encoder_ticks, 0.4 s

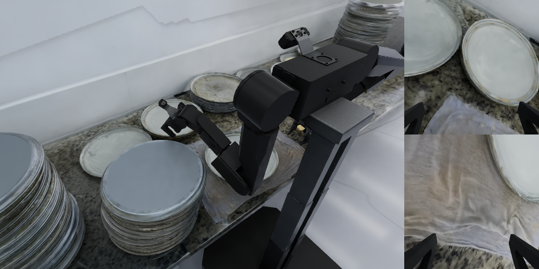R joints 2 73 67 -118 30 15 21, 138 -276 70, 32 33 -89, 80 41 44, 77. L joints 6 7 10 114 6 15 -70, 438 235 219, 76 1 -65, 31 -89 35, 99. Camera -329 640 892, 61 -45 -66, -59 -80 0
2074,2875,2810,701,2385,2217,2282,77,2121,2123,2162,3341,2121,2218,1254,99

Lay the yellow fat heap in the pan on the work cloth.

2029,2996,2708,746,1999,2326,2330,100,2121,2123,2162,3341,2121,2218,1254,99
